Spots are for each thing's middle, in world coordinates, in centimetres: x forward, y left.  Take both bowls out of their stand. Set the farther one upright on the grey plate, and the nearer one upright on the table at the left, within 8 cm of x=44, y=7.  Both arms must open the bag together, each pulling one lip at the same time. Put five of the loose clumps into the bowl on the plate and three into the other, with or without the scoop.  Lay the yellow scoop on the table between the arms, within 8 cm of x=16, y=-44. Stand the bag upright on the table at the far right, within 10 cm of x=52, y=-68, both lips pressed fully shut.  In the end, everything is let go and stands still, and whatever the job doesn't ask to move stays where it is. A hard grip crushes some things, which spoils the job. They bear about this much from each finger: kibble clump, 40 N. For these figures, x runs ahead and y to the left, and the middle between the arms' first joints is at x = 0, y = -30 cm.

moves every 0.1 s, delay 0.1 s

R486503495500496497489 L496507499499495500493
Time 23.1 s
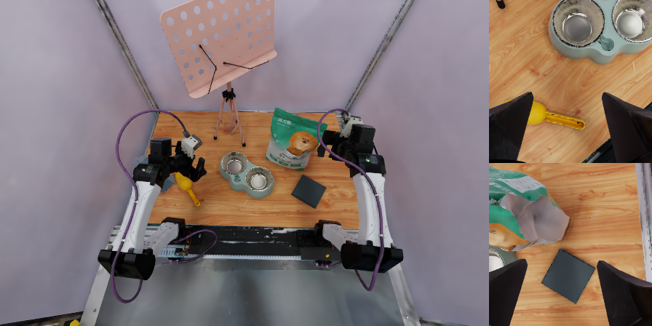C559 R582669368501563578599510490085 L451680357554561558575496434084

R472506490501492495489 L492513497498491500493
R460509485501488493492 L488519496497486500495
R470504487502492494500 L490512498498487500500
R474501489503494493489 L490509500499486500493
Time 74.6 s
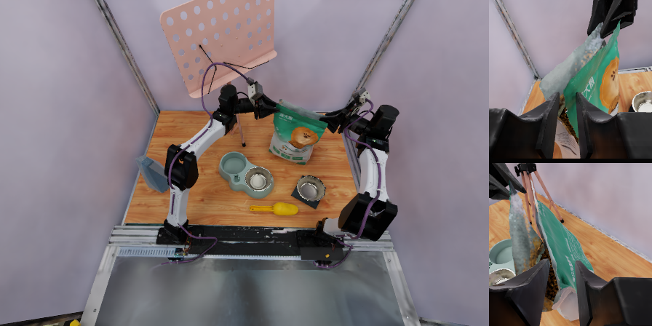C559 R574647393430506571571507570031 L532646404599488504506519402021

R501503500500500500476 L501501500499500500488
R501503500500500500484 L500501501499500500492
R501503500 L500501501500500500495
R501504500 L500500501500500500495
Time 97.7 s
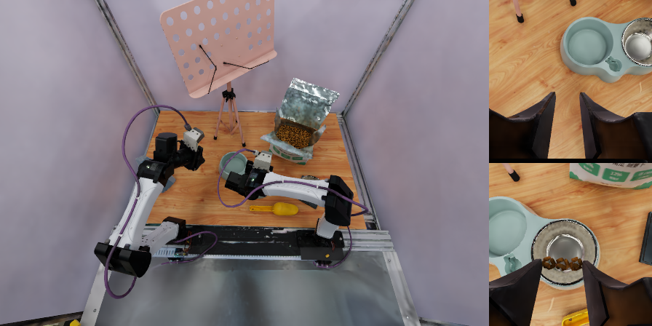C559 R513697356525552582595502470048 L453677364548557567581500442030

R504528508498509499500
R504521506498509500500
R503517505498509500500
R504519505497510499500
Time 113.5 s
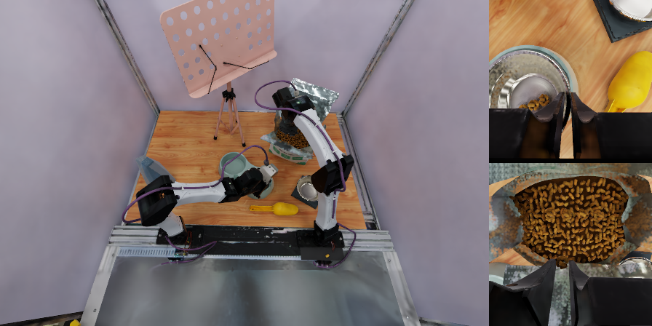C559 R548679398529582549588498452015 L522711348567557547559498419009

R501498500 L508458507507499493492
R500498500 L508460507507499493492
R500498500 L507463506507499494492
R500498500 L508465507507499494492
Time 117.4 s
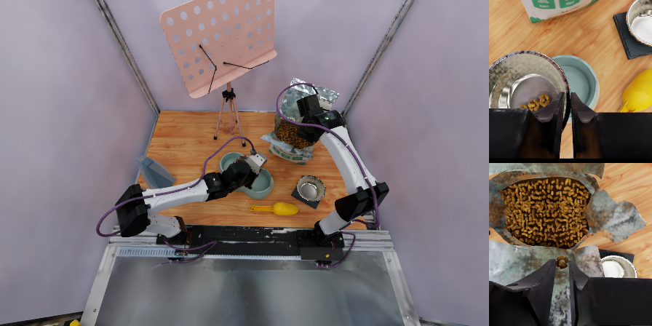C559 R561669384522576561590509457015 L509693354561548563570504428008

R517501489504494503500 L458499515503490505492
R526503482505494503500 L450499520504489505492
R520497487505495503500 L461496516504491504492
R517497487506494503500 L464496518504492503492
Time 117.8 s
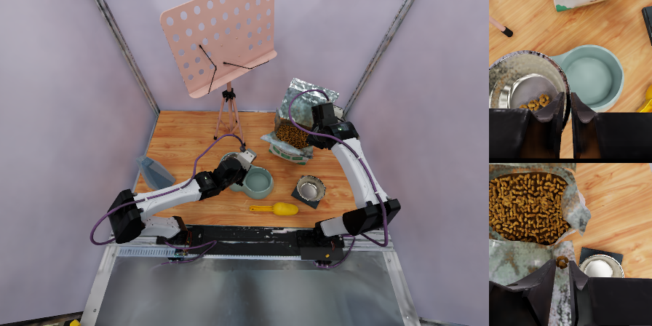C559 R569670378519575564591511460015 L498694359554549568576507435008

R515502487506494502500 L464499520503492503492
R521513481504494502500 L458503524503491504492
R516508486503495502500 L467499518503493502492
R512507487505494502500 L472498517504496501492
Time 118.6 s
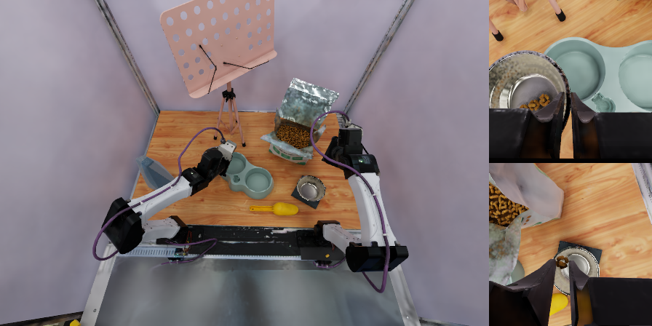C559 R583676362516570570592515463015 L476698373538550578586513450008

R498521490504495500500 L478499519504499499492
R497533484503495499500 L470504524504498499492
R498523489502496500500 L476502519504498500492
R495521493503497499500 L479505518503500500492
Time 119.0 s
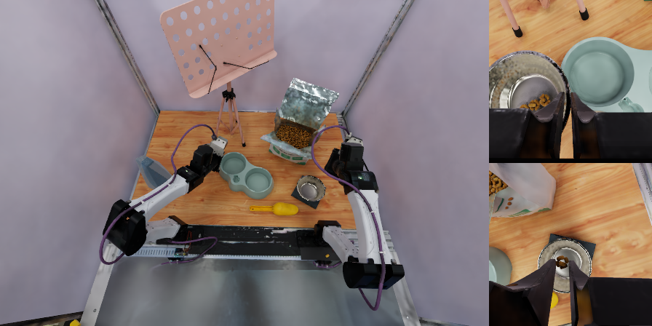C559 R584684355516568571593514466015 L467700379533549581588514455008

R491524496503498499500 L479507519503501500492
R487537492501499498500 L472510523503501499492
R490527494 L476507518
R490522497502502498500 L480507517503501500492
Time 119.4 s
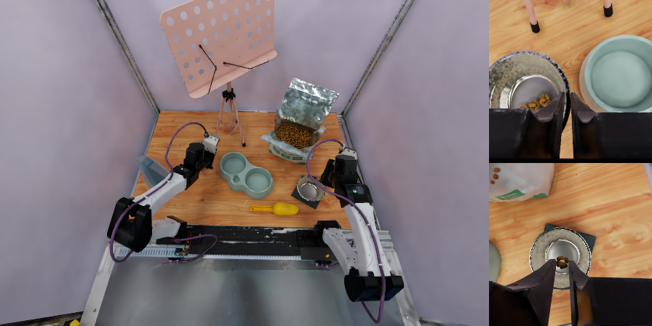C559 R581693350514568572595512470015 L457704385530549582590514459008

R490524500502505497500 L481506518504502500492
R486536497500505496500 L474510522504501500492
R490528498500505498500 L477508516503500500492
R495527501500508496500 L479509515504501500492
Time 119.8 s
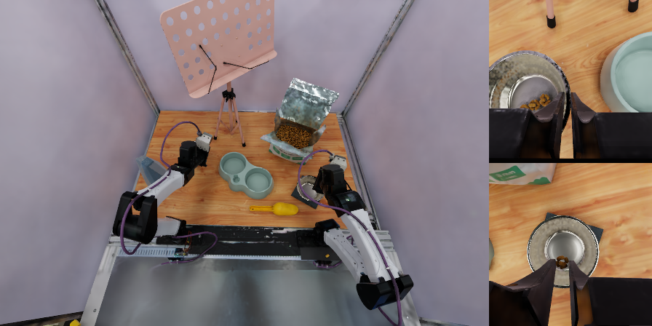C559 R576702347515567573596508473015 L449709390527549583591514461008

R495527503500509495500 L480509516505502499492
R492535502499508493500 L476512519505501499492
R493530502498508494500 L478511516503500500492
R500516504500509497500 L486508513504501500492
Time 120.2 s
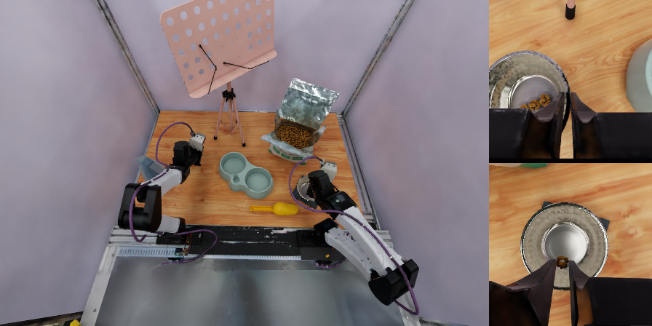C559 R573711345520568570596501471015 L440715394525550583592514464008

R503503506503508499500 L492505512505502500492
R503499506503506500500 L492506511505502500492
R502500504503504500500 L491508508504501500492
R501502503501503500500 L493505507504501500492
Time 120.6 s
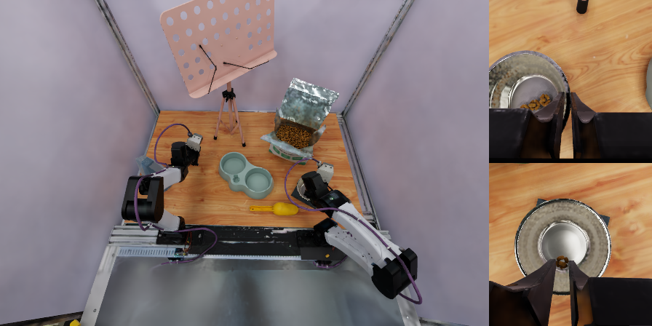C559 R573714346525568569594499467015 L436719397524549584593514465008

R501502502 L495502507504501500492
R501502501 L496500507504501500492
R501502501 L495501506503501500492
L495502505
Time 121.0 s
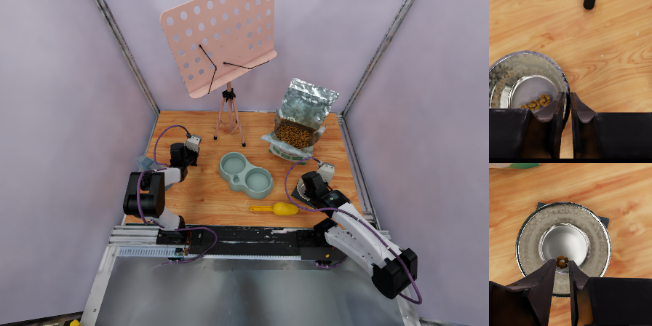C559 R574713346526566570594500465015 L434722398523548585593515466008

L495503505
L497501504
L499499502
hold
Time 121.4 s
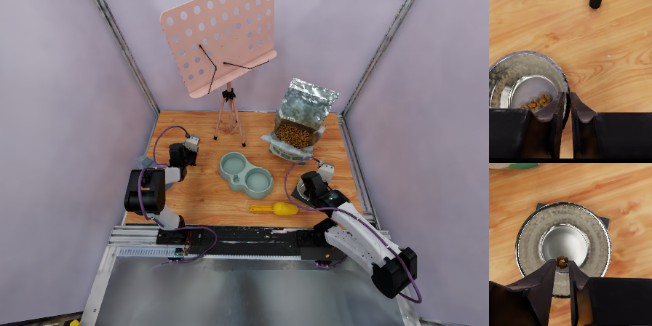C559 R574714347526567570593500464015 L433723400523547585593516466008

hold
hold
R500510499 L501499500501501499523
R499520498 L501499500501501499523
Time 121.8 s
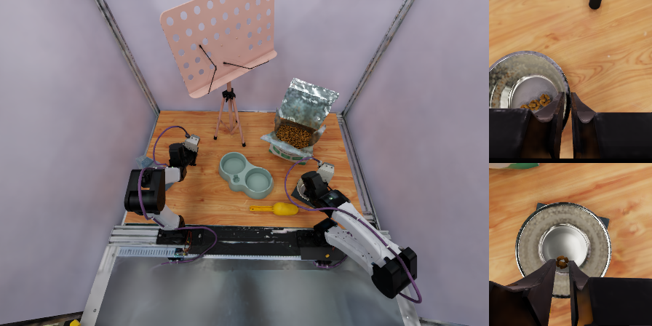C559 R574714347526567570593500464015 L433723400523547585593515466008

R499528497 L501500500501500500520
R498528498
R497515502503500501514 L501486498499500500500
R496505504503500501513 L502472497499501499500
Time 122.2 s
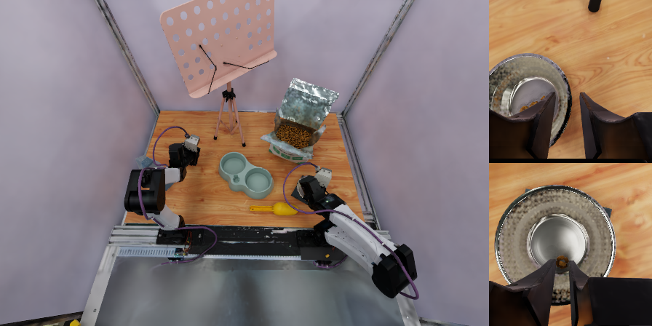C559 R574723344527568568593497465016 L433722400524545586593516466030

R496497506504500501510 L502465497
R497497504 L508453495502503498500
R498498502 L513452490503505497500
R499498501 L518458483501506496500
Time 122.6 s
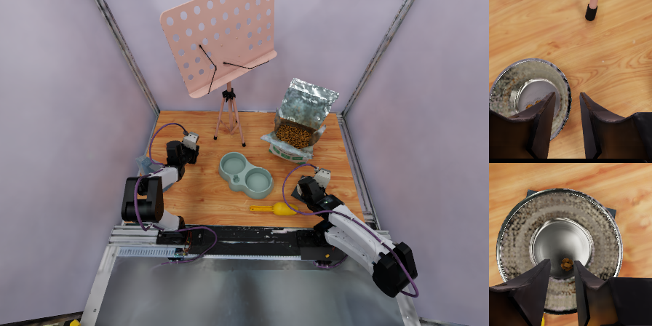C559 R574724345527567569593499465028 L434714398526545586592515464030

R500479500 L526457474500507495500
R501461500500500501500 L533455467500508494500
R510441502501501503505 L541453460500510493500
R517427505503502506505 L542452457500510491500
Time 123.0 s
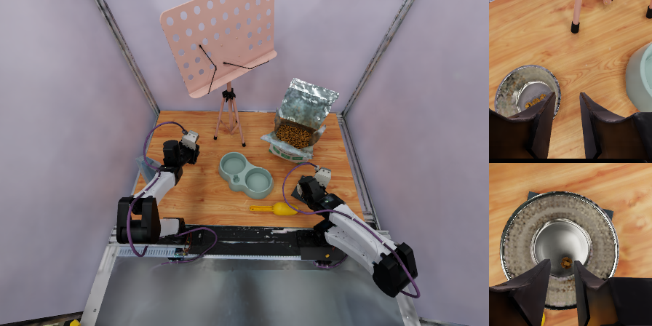C559 R574719346527566570593499464028 L440702391533540585590514459030

R526429504501501506507 L541457455499511490500
R525434503497498505500 L541460454498511489500
R516438507494494504506 L541460453499512488500
R508438512493491504500 L541458453499512488500
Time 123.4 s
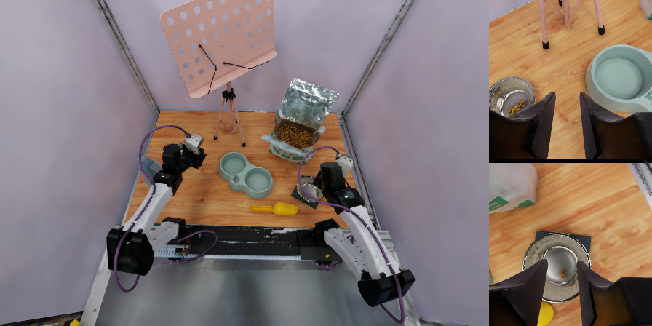C559 R583694350531562572588509454035 L452689378546533582585510448030

R497440520493490504506 L540457453499511489500
R490441524493492505500 L540456453499510490500
R482450525494493505506 L526470468498505493500
R478461524494495504500 L510483483496499495500
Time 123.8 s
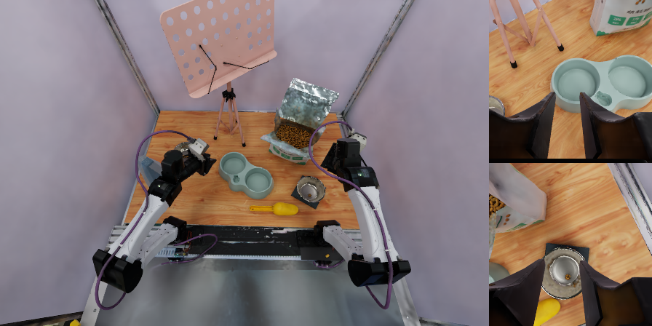C559 R586675359528566570589509455042 L466676364563525574575504435030

R475470521494496504500 L496495497495495498500
R481479510496498504500 L494497501496494499500
R482483514497501503500 L495494501498495499500
R480488516496502502500 L496492501499495499500
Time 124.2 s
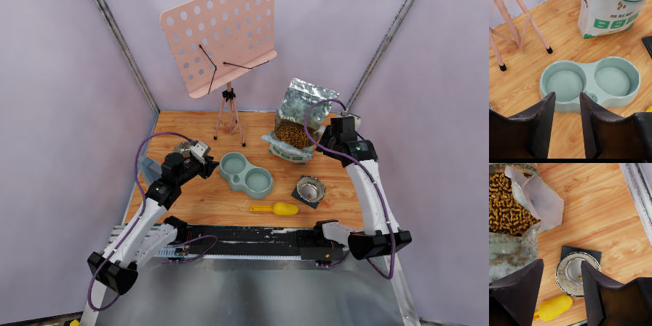C559 R579667368524570567591509459045 L468675360564525572575501433030

R473486525496502502500 L497492501499496499500
R480489520497502502500 L498494501
R482496519497503501505 L499498500
R482501518496503501505
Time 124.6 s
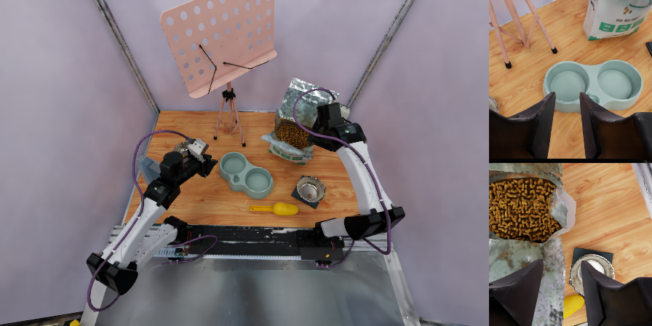C559 R571666376523573564590508458046 L467672361561525575578500437030

R476501526496503501500
R481502520497502501500
R486509519496503501500
R489513518496503500500
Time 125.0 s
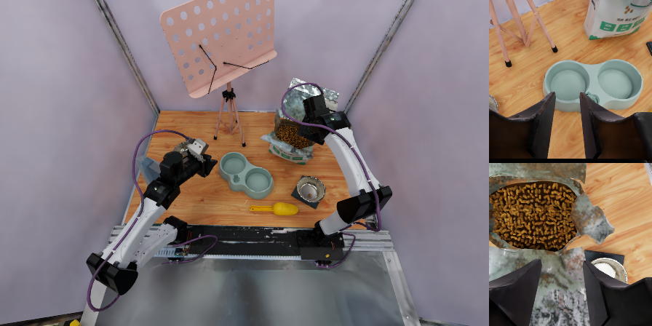C559 R565669385525576560590506456050 L466673361561525575578499438030

R488514523496503500500
R488512520496501500500
R492513516496501500500
R497508512498501501500
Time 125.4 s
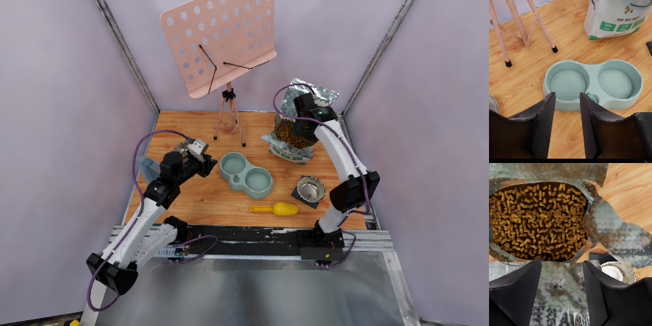C559 R561676391527580554588501453050 L466673361561525575578499438030

R499505512499501501500
R500504512499501501500
R500503513
R500500511500501501500
